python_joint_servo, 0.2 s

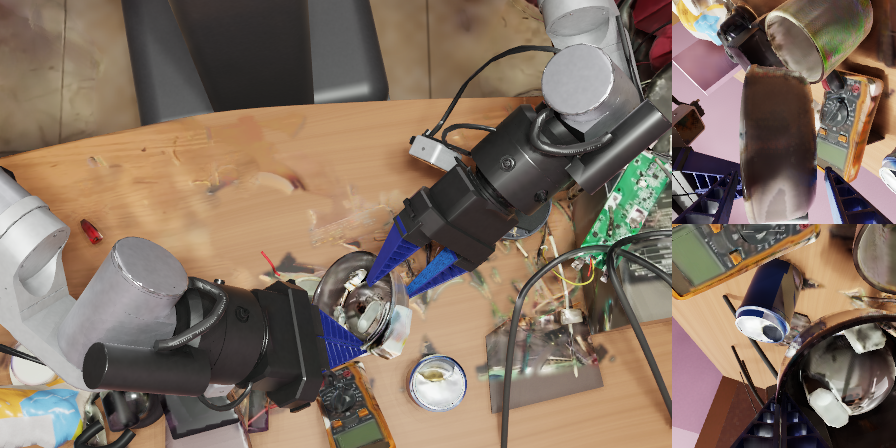R joints -53 -30 44 -70 -82 50 21, 467 35 174, 20 63 -75, -97 1 -26, 4. L joints -9 19 1 -94 75 64 -75, 406 85 168, 39 -77 -50, 30 62 -73, 56. Camera 516 4 1047, -21 4 -98, 20 98 0
right.servo_j([-0.931, -0.528, 0.768, -1.222, -1.427, 0.880, 0.372])
right.gripper.move(0.004)
left.servo_j([-0.163, 0.324, 0.021, -1.634, 1.307, 1.112, -1.310])
left.gripper.move(0.056)

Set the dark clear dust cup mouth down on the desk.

right.gripper.move(0.000)
left.servo_j([-0.171, 0.327, 0.011, -1.623, 1.306, 1.105, -1.318])
left.gripper.move(0.016)
